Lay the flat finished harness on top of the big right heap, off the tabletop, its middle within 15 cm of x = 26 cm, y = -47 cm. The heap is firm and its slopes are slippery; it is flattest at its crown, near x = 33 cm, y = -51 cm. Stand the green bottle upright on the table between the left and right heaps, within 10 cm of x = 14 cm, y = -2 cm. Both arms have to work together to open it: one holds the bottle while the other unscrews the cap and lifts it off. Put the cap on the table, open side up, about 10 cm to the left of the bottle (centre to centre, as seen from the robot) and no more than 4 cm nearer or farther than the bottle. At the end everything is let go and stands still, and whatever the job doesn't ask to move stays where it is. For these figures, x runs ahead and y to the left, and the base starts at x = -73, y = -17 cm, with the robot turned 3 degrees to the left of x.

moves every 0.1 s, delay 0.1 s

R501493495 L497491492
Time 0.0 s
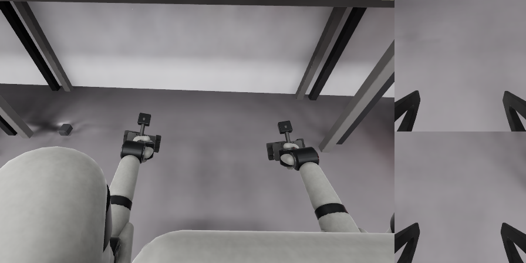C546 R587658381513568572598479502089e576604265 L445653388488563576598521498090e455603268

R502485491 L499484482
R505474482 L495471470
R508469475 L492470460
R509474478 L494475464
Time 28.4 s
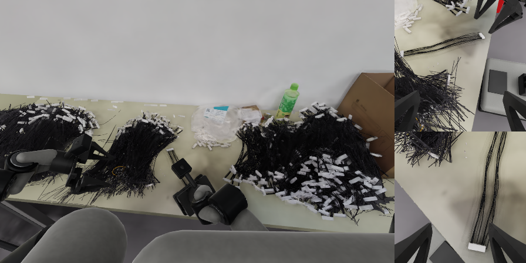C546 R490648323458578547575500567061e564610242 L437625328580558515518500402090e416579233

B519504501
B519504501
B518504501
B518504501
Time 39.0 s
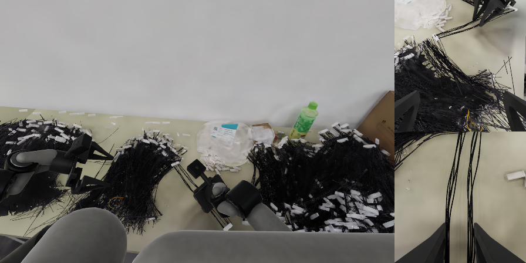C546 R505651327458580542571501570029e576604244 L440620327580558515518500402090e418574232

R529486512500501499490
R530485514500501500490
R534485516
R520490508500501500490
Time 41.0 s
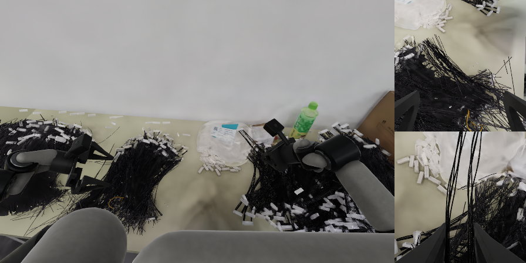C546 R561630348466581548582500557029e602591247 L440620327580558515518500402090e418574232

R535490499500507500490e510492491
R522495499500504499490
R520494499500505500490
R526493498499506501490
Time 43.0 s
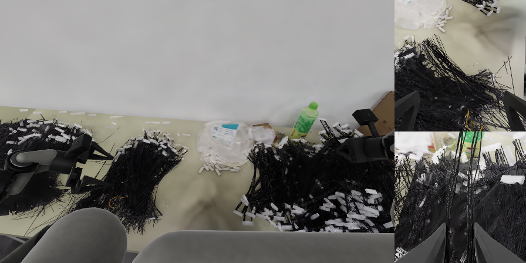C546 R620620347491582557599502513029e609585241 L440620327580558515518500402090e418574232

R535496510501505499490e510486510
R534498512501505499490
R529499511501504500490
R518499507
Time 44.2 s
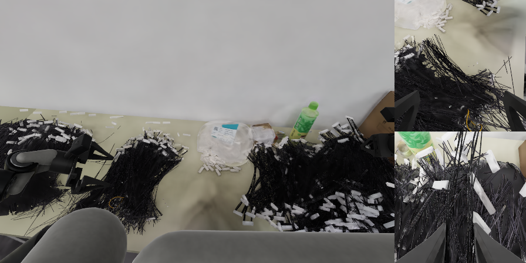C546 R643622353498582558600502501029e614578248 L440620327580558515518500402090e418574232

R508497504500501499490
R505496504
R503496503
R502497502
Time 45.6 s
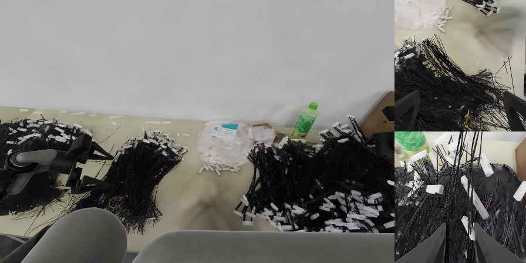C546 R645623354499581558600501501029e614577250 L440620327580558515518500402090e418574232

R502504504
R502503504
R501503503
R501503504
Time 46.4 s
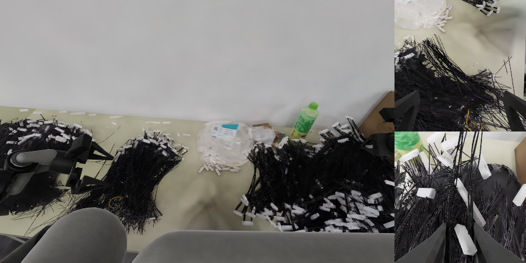C546 R647626356499582558600500501029e614577252 L440620327580558515518500402090e418574232

R499505500
R499505500
R499506500
R498506500
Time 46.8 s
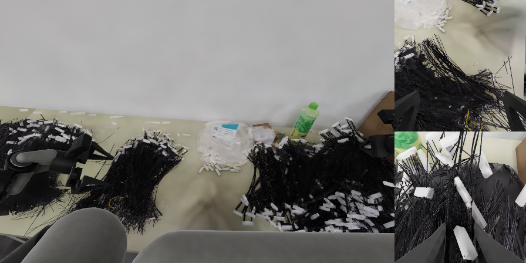C546 R647628356499582558600500501029e614577252 L440620327580558515518500402090e418574232

R498505501
R500500500
R500500500500500500490
hold
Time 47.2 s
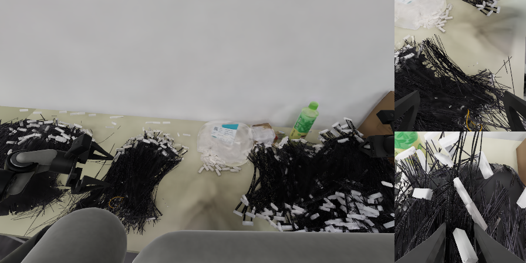C546 R647629357499581558600500501029e614577253 L440620327580558515518500402090e418574232

hold
R499500500500500500530
R499500500500500500530
R500500500500500500527
R500500500500500500507
hold
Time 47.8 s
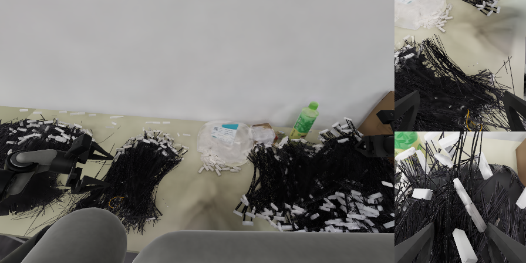C546 R647629357499581558600500501057e614577253 L440620327580558515518500402090e418574232

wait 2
R500495500
R500491500
R498482502
R496474504
R491468512501497500500
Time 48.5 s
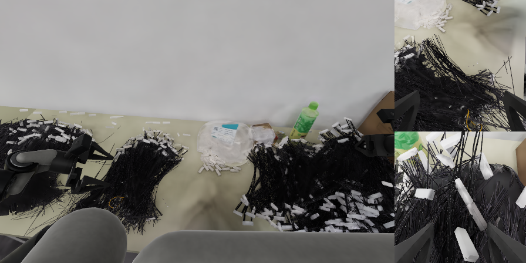C546 R647626357499582558600500501057e614577253 L440620327580558515518500402090e418574232

R487465518501496500500
R482469524501495500500
R476476527501494501500
R480483522501495501500
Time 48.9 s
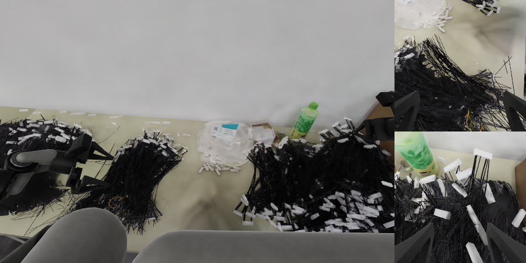C546 R641616364497581559600499506057e616572258 L440620327580558515518500402090e418574232

R482484522501495501500
R479487525501494501500
R476487527502494501500
R478484527502495501500
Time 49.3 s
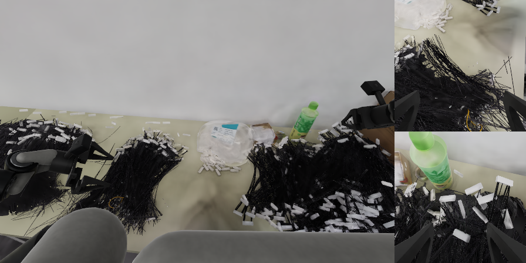C546 R633612373492581558599500513057e615568265 L440620327580558515518500402090e418574232

R479485526502495501500
R481486523502495501500
R487489515501497501500
R490491512501498501500
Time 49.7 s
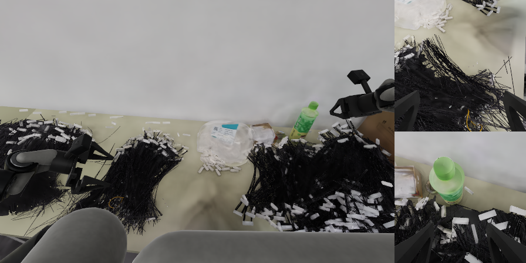C546 R626608382488580559598500519057e613565272 L440620327580558515518500402090e418574232

R490493511501498501500
R490494510500497501500
R491494508
R494493508
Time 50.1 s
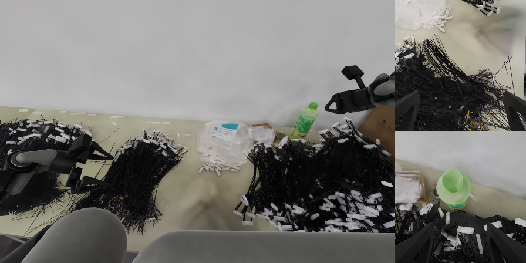C546 R623607386487580558598500522057e612563276 L440620327580558515518500402090e418574232

R494495506501499501500
R494496505
R494496505500498501500
R493496506
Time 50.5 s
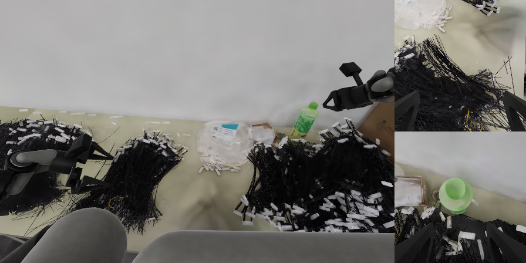C546 R622606388486580559597500523057e611562278 L440620327580558515518500402090e418574232

R495495504
R497496502
R498498501
R498498500
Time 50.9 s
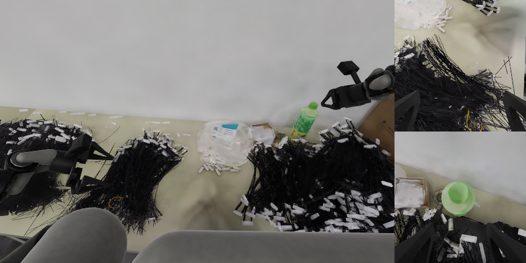C546 R621605389485580559597501524057e610562279 L440620327580558515518500402090e418574232

R498498500
R498498500
R499498500
R499498500
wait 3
R500501503
R499504505500502500500
R497510511500505500500
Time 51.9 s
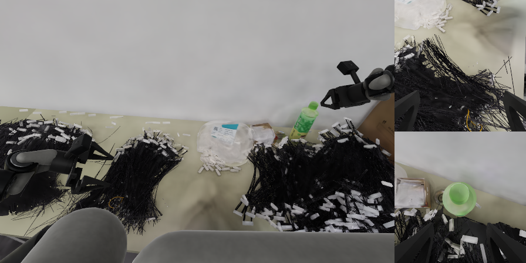C546 R620606390485579559597501524057e609562280 L440620327580558515518500402090e418574232

R495516515500507499500
R494518517500507499500
R492515517501506500500
R495510514501505500500
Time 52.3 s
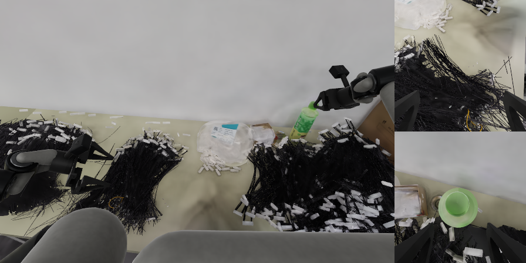C546 R619612395490580559599501515057e604564285 L440620327580558515518500402090e418574232

R496508511501504499500
R499506510501504499500
R499505509501504499500
R500503507500504499500
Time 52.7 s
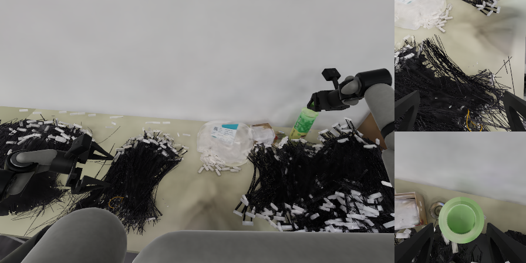C546 R617617399493580560599501510057e599564290 L440620327580558515518500402090e418574232

R500502506500503499500
R501499505
R501500505501502499500
R502502505501503499500
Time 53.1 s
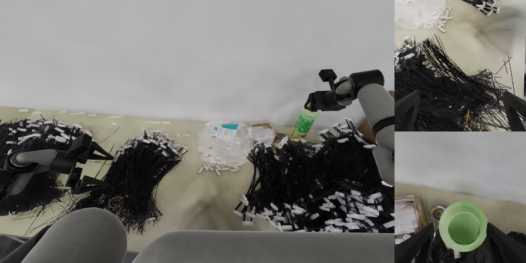C546 R616619401495580560600501508057e596564292 L440620327580558515518500402090e418574232

R501502505
R500500503
R502497502
R503497501
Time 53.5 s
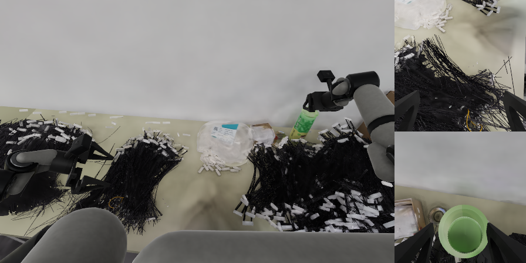C546 R616620402495580560600501506057e594563294 L440620327580558515518500402090e418574232

R503497501
R503497501
R503497501
R502498501
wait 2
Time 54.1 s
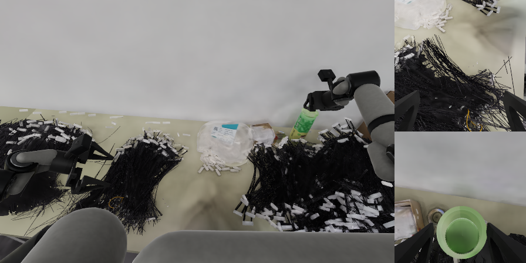C546 R616620402496579561600500505057e594563294 L440620327580558515518500402090e418574232

hold
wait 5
R500499500500500500460
R500499500500500500460
R500499500500500500460
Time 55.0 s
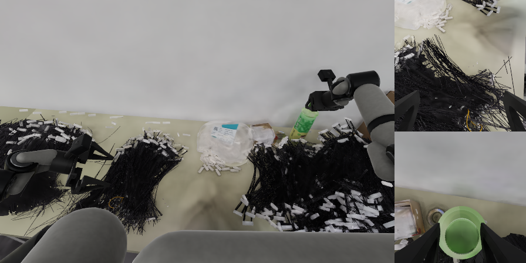C546 R616620402497579561600500505038e594563294 L440620327580558515518500402090e418574232

R500498500500500500470
R500499500500500500470
R500499500500500500470
R499494499
R499489499
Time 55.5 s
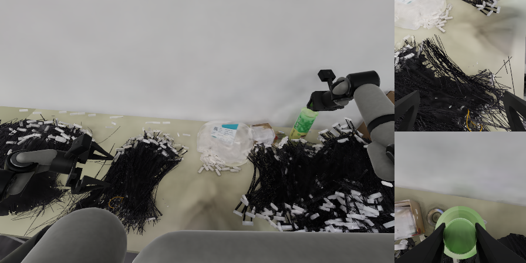C546 R616620402497579561600500505032e594563294 L440620327580558515518500402090e418574232

R499476499
R500464500
R499454500502498499490 Le496492501
R496452498503496499490 Le496492501
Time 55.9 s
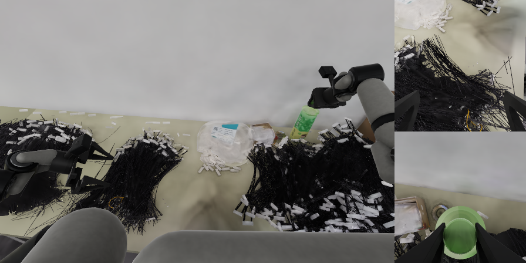C546 R614614400496581559600501506032e596563292 L440620327580558515518500402090e418574232

R497463498502496499490
R493470494501492500490
R486472488500488501490
R480470486501484500490 L502500499501500499500
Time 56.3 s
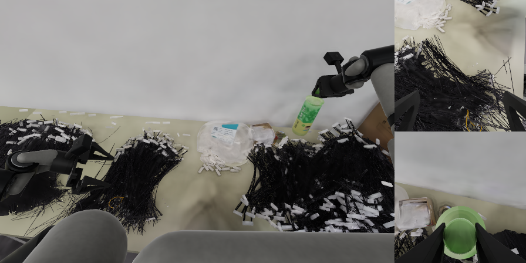C546 R611601398491580559599501514032e601561289 L440621327580558514518500402090e418573232

R479474484502482499490 L506501499
R478481480501482500490 L513503499501498497500
R476484479500481500490 L519506498501498495500
R474487478500483499490 L526509496501498493500
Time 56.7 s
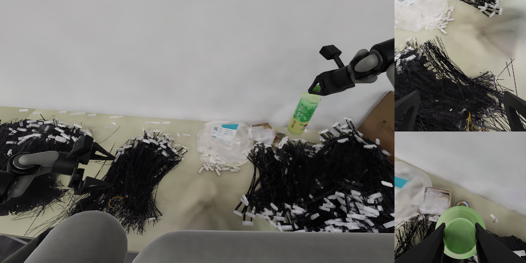C546 R602594391477580556593501537032e609558282 L442622327581556517519502402090e418574231

R472488478501485499490 L527509496502497493500
R478492483501489500490 L523505497502498495500
R478496482500490501490 L521505497502498495500
R475497480501490500490 L522506498502497495500
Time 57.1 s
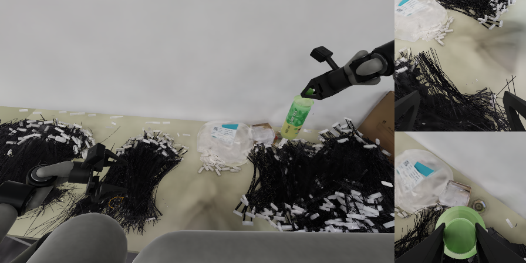C546 R591592384467580550584501554032e614557277 L451625326585549521523502403090e421577228

R469496477501488500490 L525508497502498495500
R470497478501489500490 L524507497502498495500e513514492
R472498477500490500490 L523506498502498495500e514515492
R471498477500490500490 L525505498502497494500
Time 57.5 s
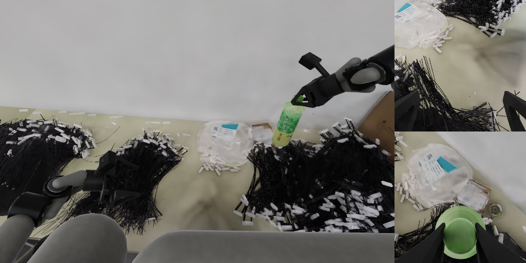C546 R580593375460580545576501565032e616558272 L460630324587543525526502404090e424581226

R481496485501493500490 L515501500502498497500
R482497485501493500490 L515501500502499497500
R477497482501491500490 L520505499502498496500
R468498477500489501490 L525507498502498494500
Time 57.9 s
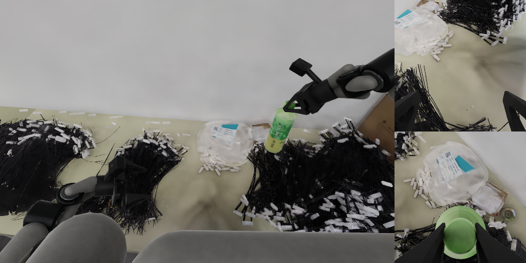C546 R571594368456580541569501572032e618559269 L467632324588537528530502404090e427584224

R478498484500492501490 L515501500502499496500
R479500483500492500490 L514502499502498497500
R475499480500491499490 L517503500502497496500
R467499475500489500490 L523505499502498495500
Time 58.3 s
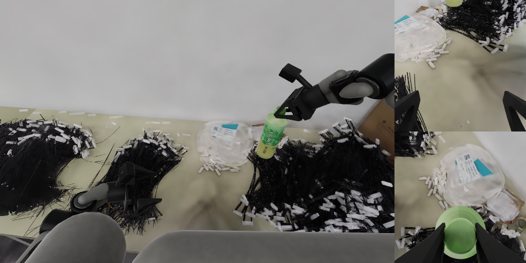C546 R562594362451579536561501579032e618559267 L474635323590531531532502405090e431587223

R479499484500493500490 L516503499502499497500
R481500484500493500490e504489499 L513502501502498497500
R475499481501491500490e504486499 L517503501502497496500
R468497476501489500490 L522506499502497494500
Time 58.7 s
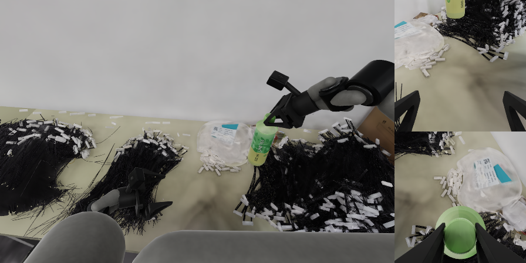C546 R553596354448580530552502586032e619558267 L482638322591525533534501406090e434590222

R479496485501493500490 L513503500502498497500
R481496487501493500490 L512504501502498497500
R476499483501491500490 L516503501502498496500
R466500475501489501490e499490504 L522506499502497495500
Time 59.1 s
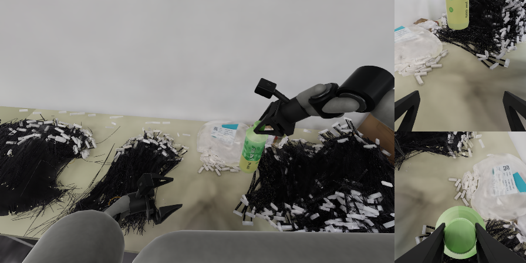C546 R544597348445580525543501590032e619556267 L488640321591519536537501407090e438593221

R476497484501493501490e501487504 L512503500501498497500
R481499488502494500490 L509502501501498498500
R482505489503493499490 L511502500501498498500
R475510481500492501490 L512503500502498497500e503501504
